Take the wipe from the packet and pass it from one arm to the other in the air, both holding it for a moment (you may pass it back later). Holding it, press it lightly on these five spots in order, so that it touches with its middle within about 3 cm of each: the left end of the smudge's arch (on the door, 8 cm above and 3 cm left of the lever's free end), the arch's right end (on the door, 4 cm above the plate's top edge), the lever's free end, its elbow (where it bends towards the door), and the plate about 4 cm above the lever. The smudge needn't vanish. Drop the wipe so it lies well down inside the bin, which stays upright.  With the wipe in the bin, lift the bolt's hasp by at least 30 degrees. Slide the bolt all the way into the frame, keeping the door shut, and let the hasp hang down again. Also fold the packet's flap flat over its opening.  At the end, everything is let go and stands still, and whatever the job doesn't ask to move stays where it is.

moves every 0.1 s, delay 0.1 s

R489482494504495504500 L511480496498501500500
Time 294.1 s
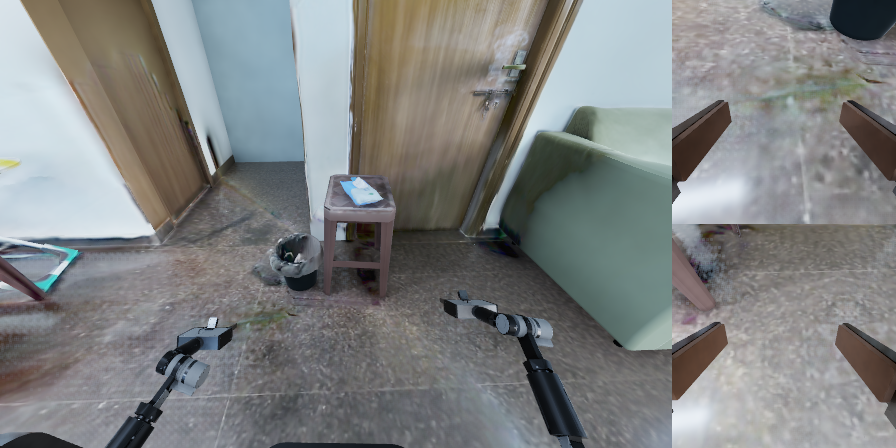C535 R620696395501566575600501499074e624661255 L392710380504567574600497497074e382664240 E500536

R477464488507491507500 L523459492497503501500
R477461486507490507500 L526453493498504501500
R476461486508489508500 L526454492497503500500
R476461486508490508500 L526453493497503500500
R476461486508490507500 L526453493497504501500
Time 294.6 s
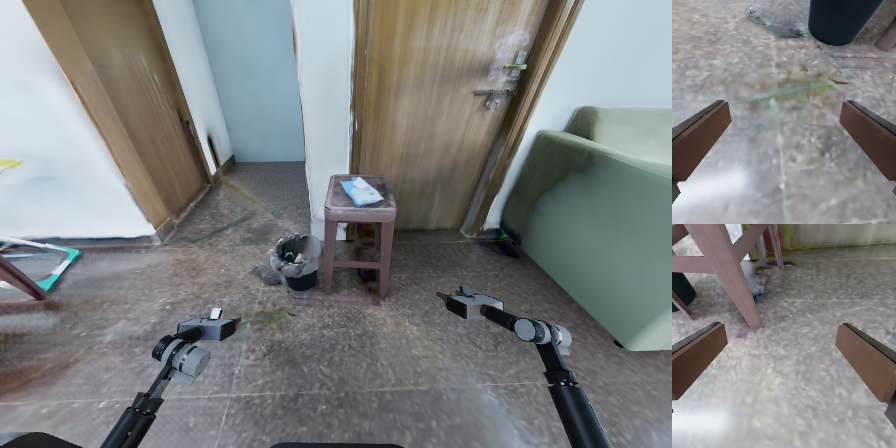C535 R608676389478554582598513517074e631660248 L404690375506572569600498493074e385663244 E500536

R476460486508489507500 L527452493498504501500
R476462486507490508500 L527455496497502502500
R487478492504495504500 L514471497499502500500
R487477492504494504500 L515469497499502499500e641450493
R489481493503495504500 L510478494498502500500e629456491
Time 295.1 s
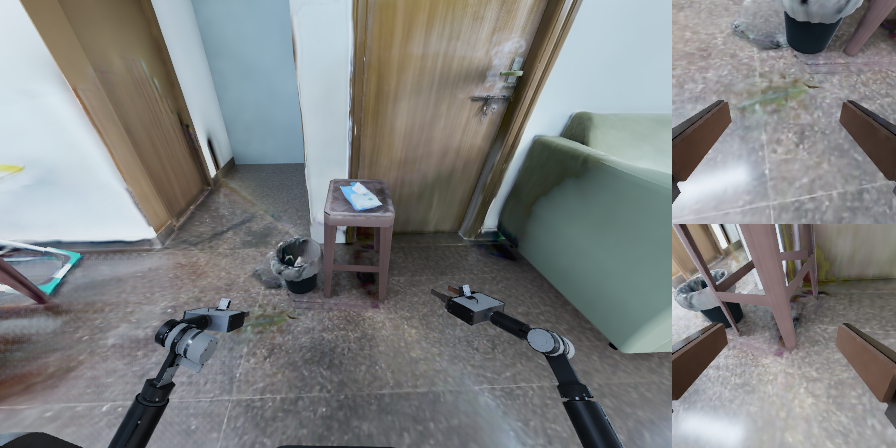C535 R593667383457539582590521537074e636663242 L412678369507575566599501489074e396665247 E500536

R487478492504494504500 L524474490495501499500e576456503
R488482493503495503500 L514478493498501499500
R487477492504495504500 L515471497498502500500
R488480493503495504500 L510479494498501500500e490481498
R487478492503494504500 L514471497499502501500
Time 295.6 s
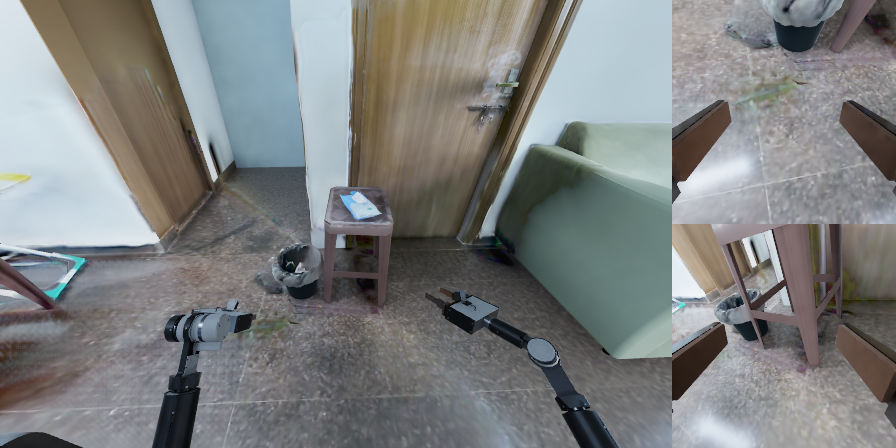C535 R588667382447528580584524548074e640662240 L422678368509578562599500486074e430659248 E500536

R489481493503495503500 L510478494498502501500
R486477492504495504500 L515471497499502500500
R488480493504496504500 L511479494498501500500e492482500
R486476492504494505500 L514470496499502500500
R478463487507490507500 L522459493495502503500
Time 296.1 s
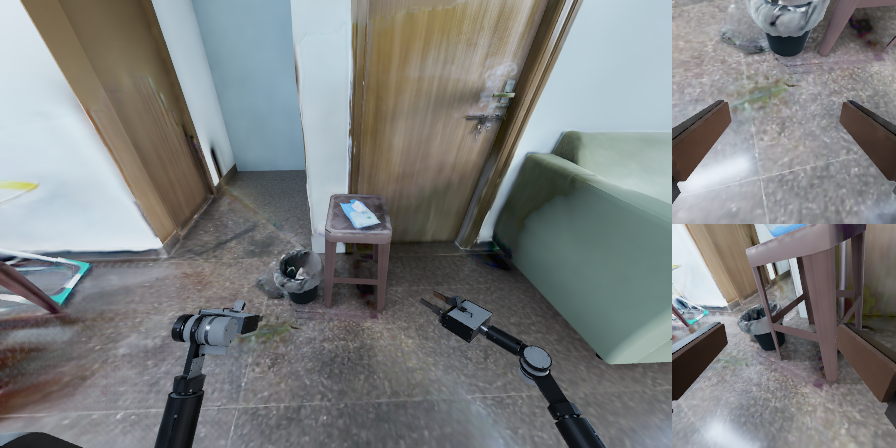C536 R580670373437518576577526558074e635666233 L427679360510580559598500483074e427662244 E500536

R487476493504495504500 L515471496499502499500
R486476493504495505500 L513470495501503499500
R477462487507490508500 L522459490496503502500
R487476493504494504500 L514470496499502499500
R487475493504495504500 L514470496500502499500
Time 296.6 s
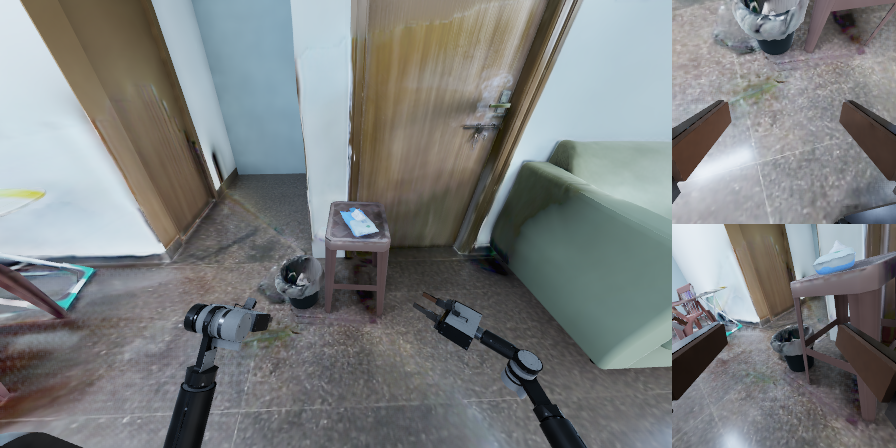C536 R569664370426503567565527571075e627665236 L435671359511584554598501479074e428659251 E500536

R478461487507491508500 L522458490497503501500e502471514
R476457486508490508500 L525451492497504500500
R476457487508490508500 L525451492497504500500
R475457487508490508500 L525450493498503500500
R475457487507490508500 L525450493498503501500e502480543
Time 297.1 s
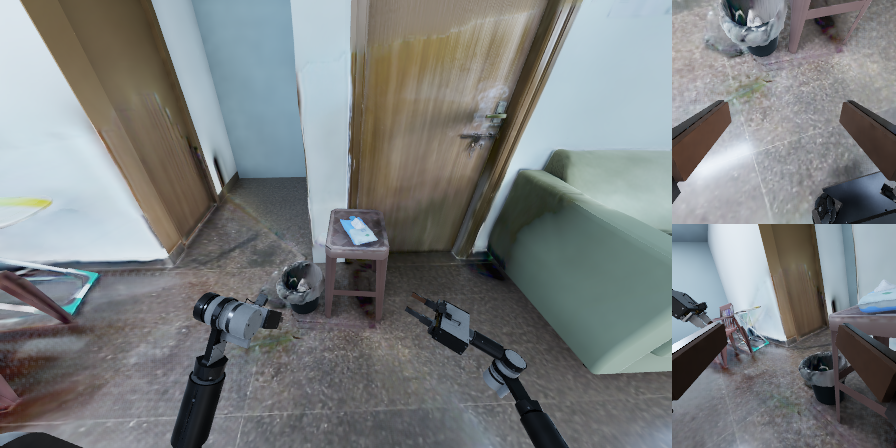C535 R555656364416483552547523585075e617667241 L446662354514586548596500473074e427657261 E500536

R476457487507490508500e489502515 L525451493497503501500e499483555
R476459486508490508500e488505517 L525452494497503500500e500481560
R476461486508489508500 L526453495498504500500
R476460487508489508500 L525453494498504501500
R476460486508490508500 L526452494498503501500e499461556
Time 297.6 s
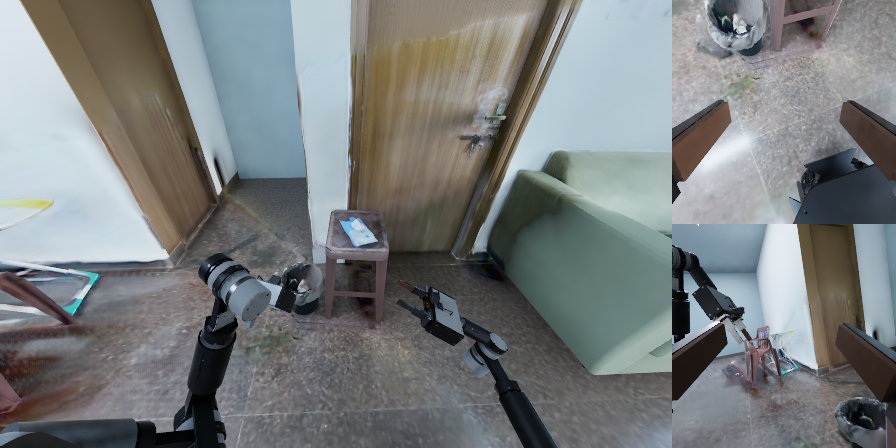C536 R543636355412464530526515595075e611668249 L461639349516590540594499466074e429646287 E500536

R475460486508490508500 L526452494498503501500e497456555
R475460486508490508500 L524451495498503501500
R476459487508490508500 L525453493498504501500
R476459486509490508500 L525452493498504500500e497442544
R486478492505494504500e482495513 L513473497e495465526
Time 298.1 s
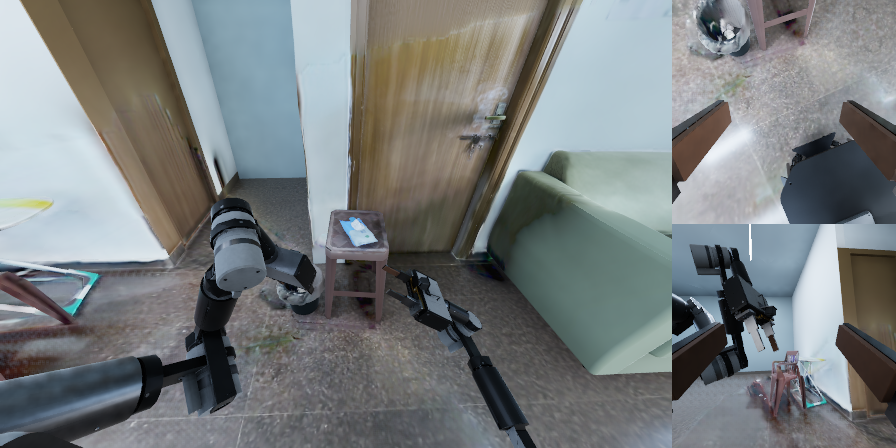C536 R529613347415447506506502600075e601665260 L475614343517593533592498460074e430624312 E500536

R497496499e491499503 L501493501
hold
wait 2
B504498501
B509496502
B513494502
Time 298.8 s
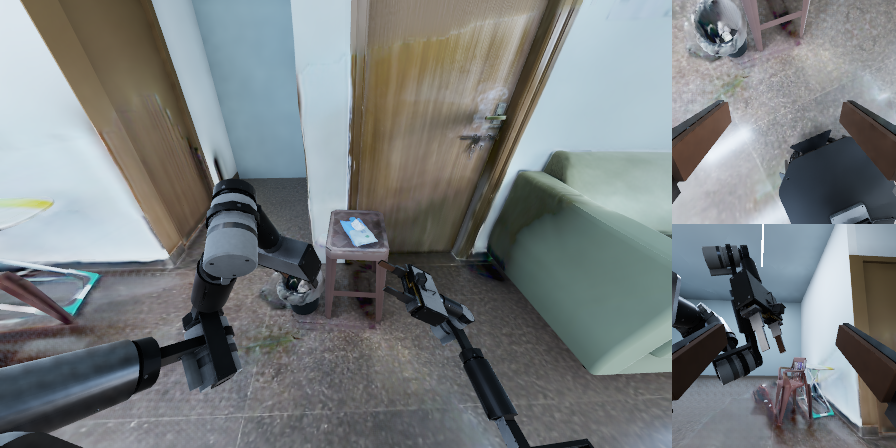C536 R527609347416446501502499600075e597664264 L477610343517593533591498459074e429616318 E500536

B516491501
B518490501
B518490501
B519490502
B519490502
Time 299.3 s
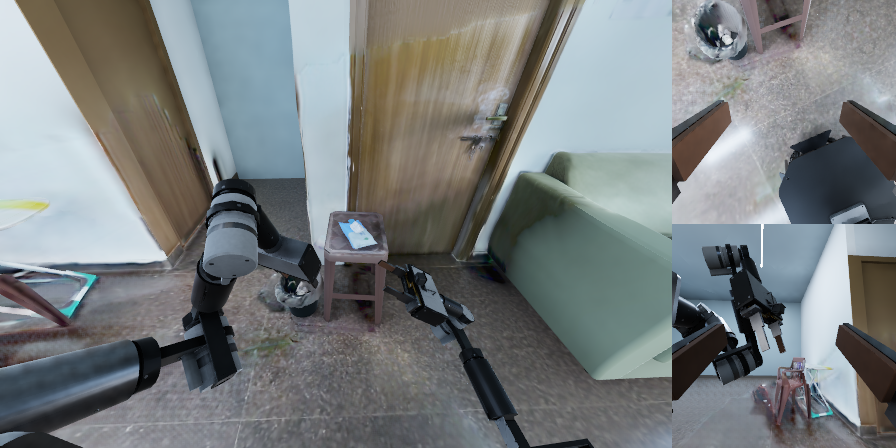C535 R525607350416446501502499600075e595661267 L475607346517593533591498459074e427613321 E500536

B519490502
B519490502
B519490502
B518490502
B518490501
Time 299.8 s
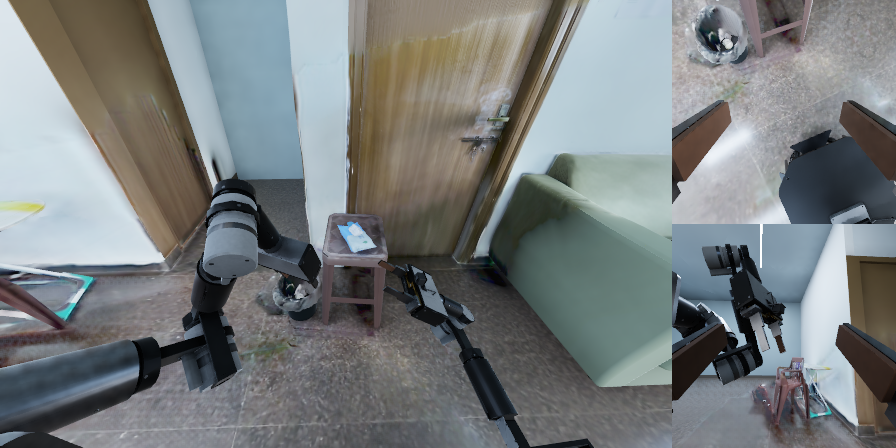C535 R528606348416446501501499600075e599661265 L478607345517593533591498460074e430613319 E500536

B518490501
B519490502
B519489502
B519489502
B519489502
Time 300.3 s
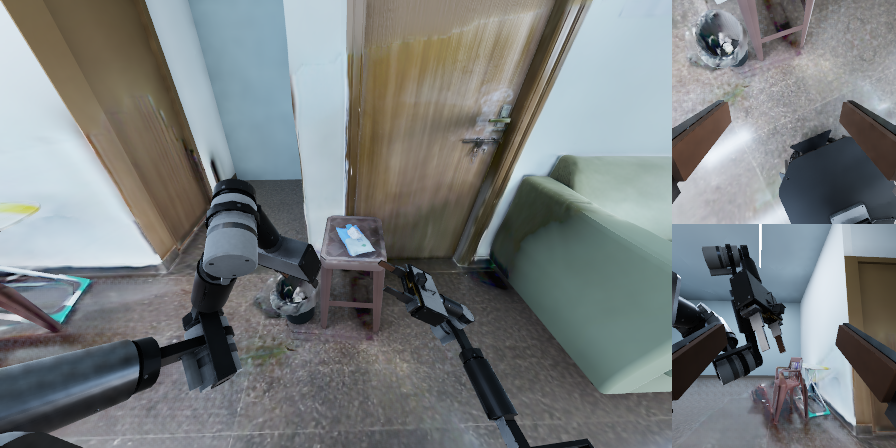C535 R529608350416446501502499600075e599663267 L479609347517593533591498459074e431615322 E500536

B518490501
B518490501
B518490501
B518490502
B519490502
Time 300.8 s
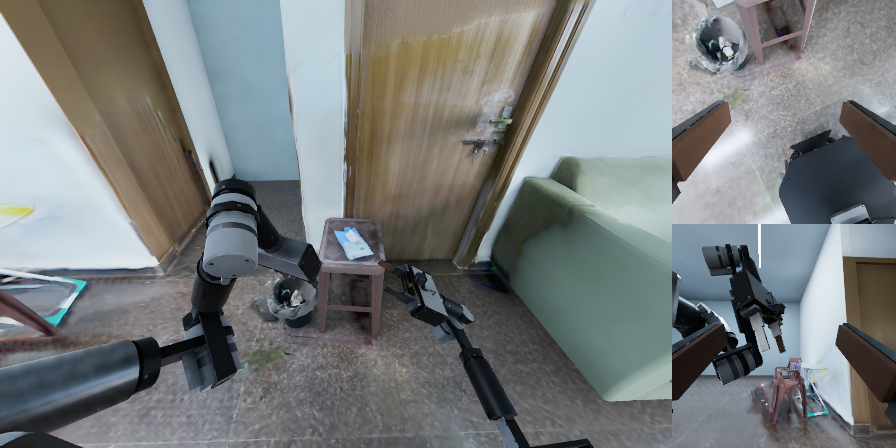C535 R527608348416446501502499600075e598662264 L478608344517593533591498459074e429614319 E500536

B519490502
B519490502
B519490501
B519490501
B518490502
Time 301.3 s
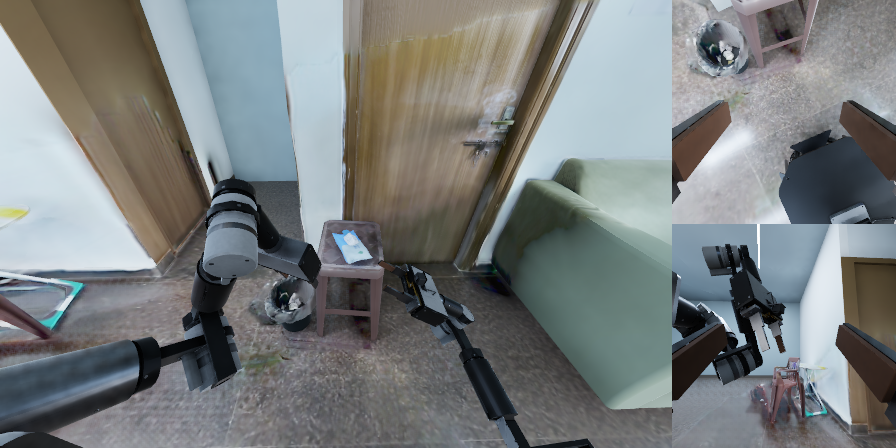C535 R527605347416446502503499600075e596659263 L477605344517593533591498458074e428611319 E500536

B518490502
B518490502
B518490502
B519489501
B519489502
